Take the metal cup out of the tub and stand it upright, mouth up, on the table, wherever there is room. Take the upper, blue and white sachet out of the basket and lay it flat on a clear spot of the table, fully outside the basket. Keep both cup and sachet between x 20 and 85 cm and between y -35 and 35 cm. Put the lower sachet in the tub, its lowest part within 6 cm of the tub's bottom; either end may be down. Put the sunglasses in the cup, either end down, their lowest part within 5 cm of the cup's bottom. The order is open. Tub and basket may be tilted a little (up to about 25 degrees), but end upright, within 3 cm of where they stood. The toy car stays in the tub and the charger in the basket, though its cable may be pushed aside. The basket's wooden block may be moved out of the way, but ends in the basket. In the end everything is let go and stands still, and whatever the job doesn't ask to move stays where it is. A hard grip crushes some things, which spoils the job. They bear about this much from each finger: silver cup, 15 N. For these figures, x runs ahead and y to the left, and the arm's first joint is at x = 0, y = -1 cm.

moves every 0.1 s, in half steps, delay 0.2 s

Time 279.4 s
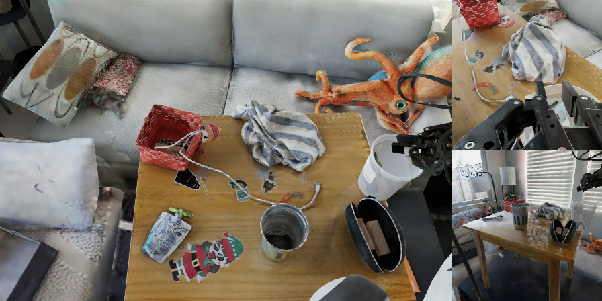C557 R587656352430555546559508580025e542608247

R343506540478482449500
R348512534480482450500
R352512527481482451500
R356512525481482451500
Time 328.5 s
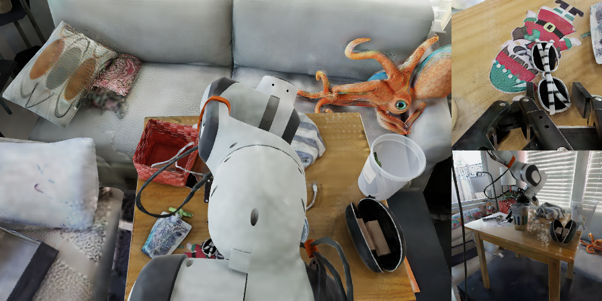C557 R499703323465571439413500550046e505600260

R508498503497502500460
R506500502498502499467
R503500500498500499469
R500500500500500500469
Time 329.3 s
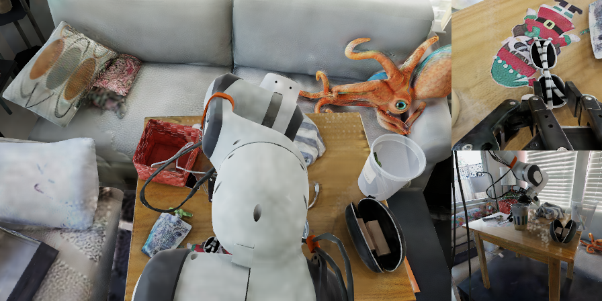C557 R500702324464570439414500550031e506602261

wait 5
R501486498
R501472498
R504446498510500493490
R505422496520498487490
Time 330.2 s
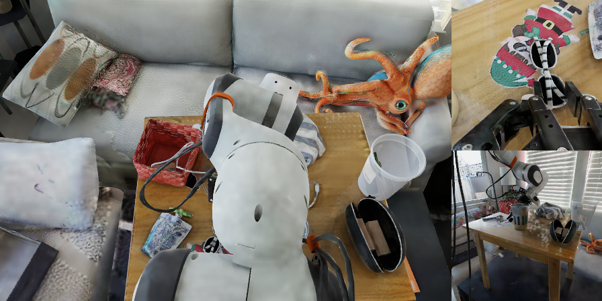C557 R500702324464570439414500550031e506601261

R509388494534498481490
R510366490545496473490
R512356484554496468490
R510356477558496466490
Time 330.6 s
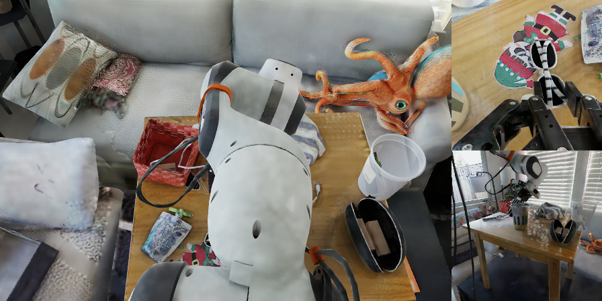C557 R501692326467576444414499550031e505597255

R513362472561494465490
R520372470561494465490
R543392465561494465490
R561410461561496465490
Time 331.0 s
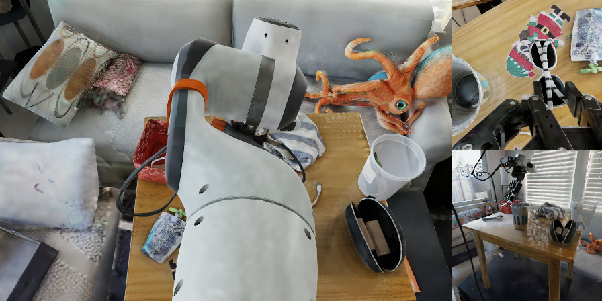C557 R503669327481592467413500549031e501587233

R590442453557496470490
R611468445553496472490
R620494442544494478490
R619510444539492481490
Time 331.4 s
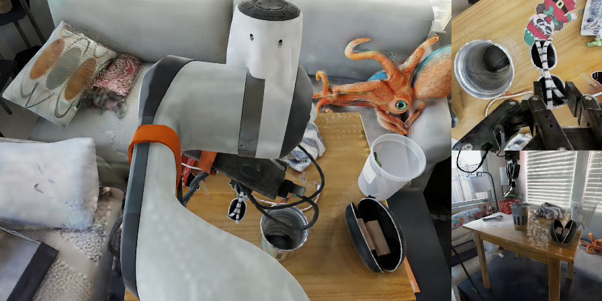C557 R513653324498600494412502548031e498584210

R595518453531490486490
R570518463524490488490
R538516476516490492490
R518512486511490496490
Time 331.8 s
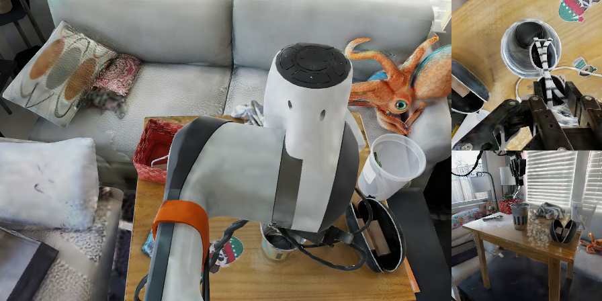C557 R530652318508599511413502549031e496586194

R508510493508490496490
R508508496507492498490
R507508498507492498490
R507506498504492498490
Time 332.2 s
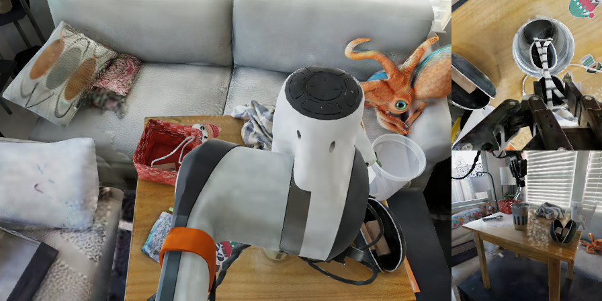C557 R532652316510598514412502548031e496587189

R506506495504494498490
R504502495
hold
R496500499
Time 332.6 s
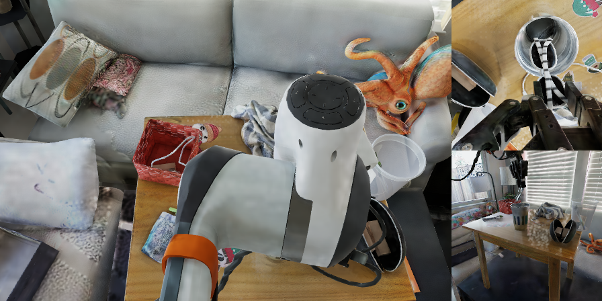C557 R534653315510598516411502546031e495587188

R494500501
R495500504
R498500503
hold
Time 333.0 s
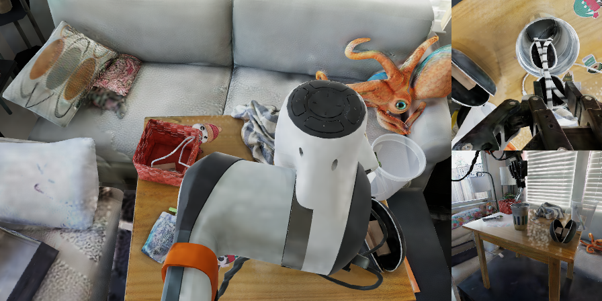C557 R533653315510598517411502545031e496588186

hold
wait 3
R502514507510508497490
R503528510519514494490
R502558507518512493490
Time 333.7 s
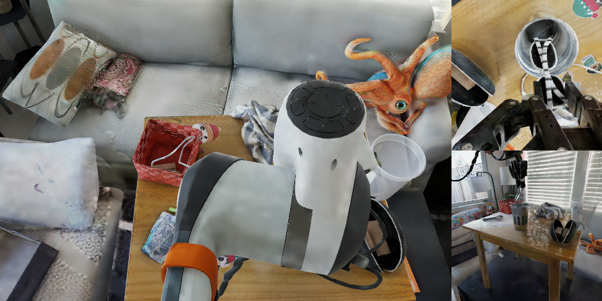C557 R533653315511598518411501545031e496588186

R500580497511508496490
R498594489505504496490
R498598489
R503586490
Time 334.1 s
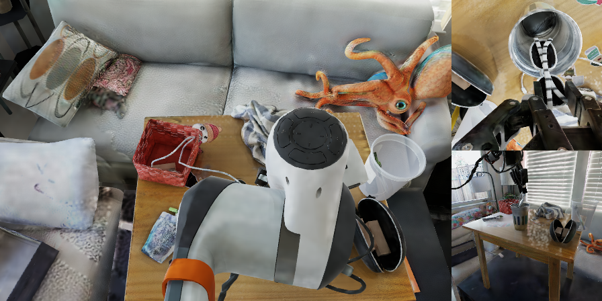C557 R533661318513596524413500549031e496588185

R506572492
R509558494
R511550496
R512546497
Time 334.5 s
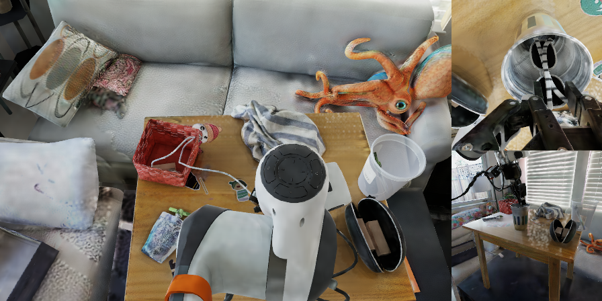C557 R532674317514596525413500549031e496588186

R512544497
R514532498
R514520498
R514510498
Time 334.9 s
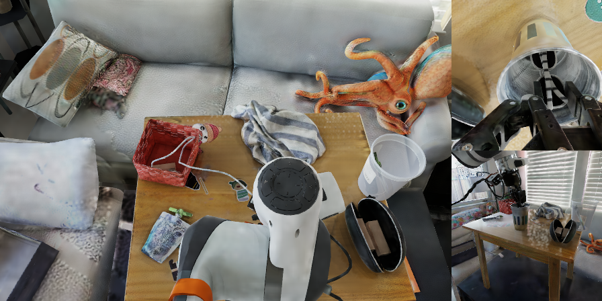C557 R532680317514596525413500549031e496587187

R515504496
R515504496
R512504497
R507504498
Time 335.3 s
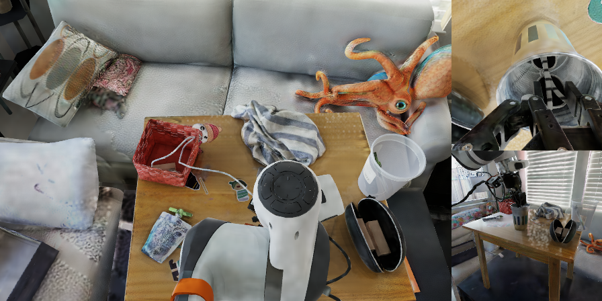C557 R532681317514596525413500549031e496587188

hold
hold
hold
hold
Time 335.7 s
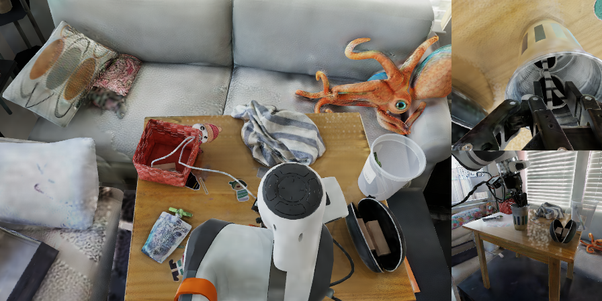C557 R534682316514596525414500550031e496587188

R499498502500500500514
R499498502500502500508
R500498500500502500508
hold
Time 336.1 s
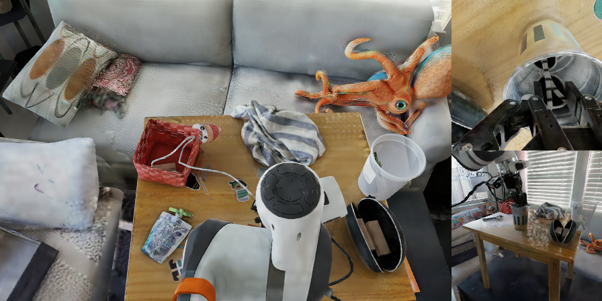C557 R534682316515596525413500550034e495587189

hold
hold
hold
hold
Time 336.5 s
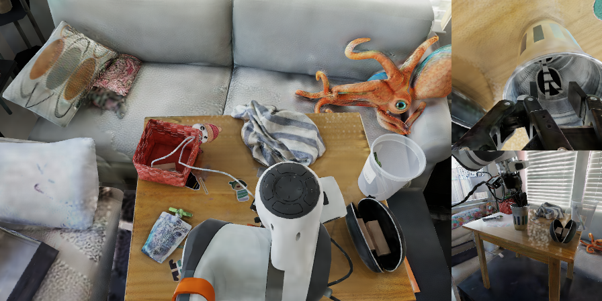C557 R534682316515596525414500551039e495587189

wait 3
R500486500
R500470500
R500440500
R498416496
R495392494
R492378491
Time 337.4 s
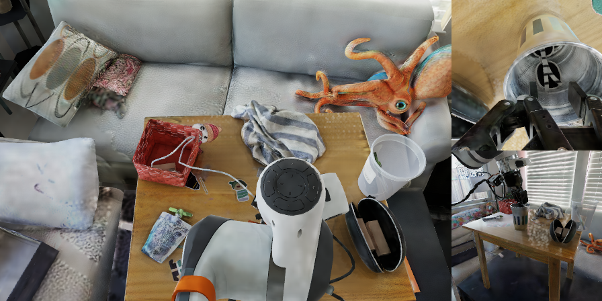C557 R534678317516595526414500551039e495587188

R489378492
R486384492496496505500
R483408492496496505500
R482428494497494508500
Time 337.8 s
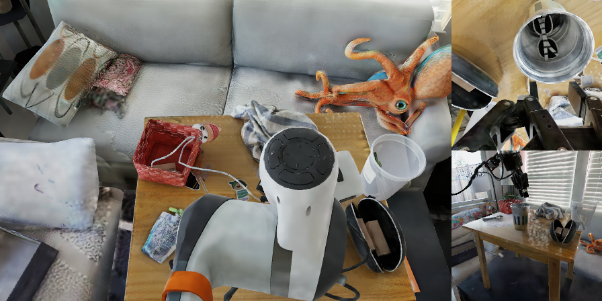C557 R536662317518595526415502552039e494588184

R481458496497494508500
R481478496497494508500
R482492494495494506500
R482498494495492506500
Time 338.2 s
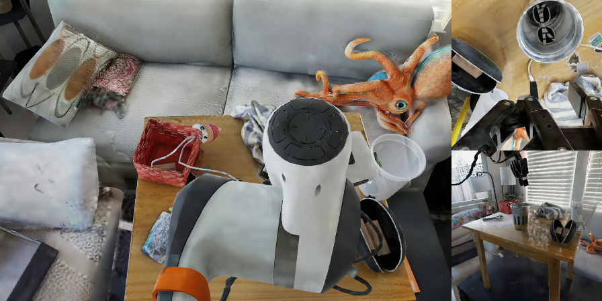C557 R536651317518595526415502553039e494589183

R482498494495492506500
R482498494495494506500
R485496496497494508500
R491496498498496506500
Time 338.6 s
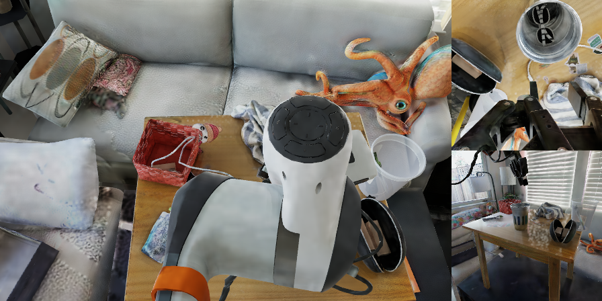C557 R535651317518595526415502552039e494589183

hold
hold
hold
hold
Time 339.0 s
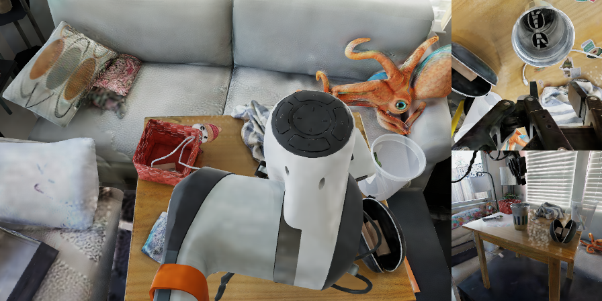C557 R533650316515596525414500550039e495589183

hold
hold
hold
hold
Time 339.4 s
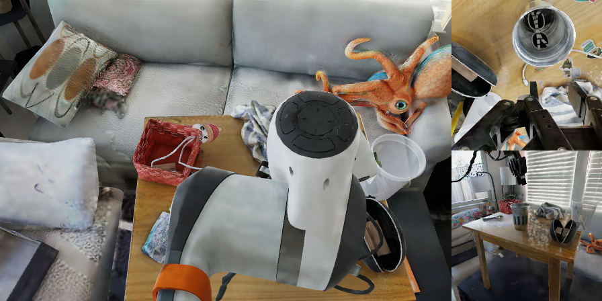C557 R534650316514596525414500550039e495589183

hold
hold
hold
hold
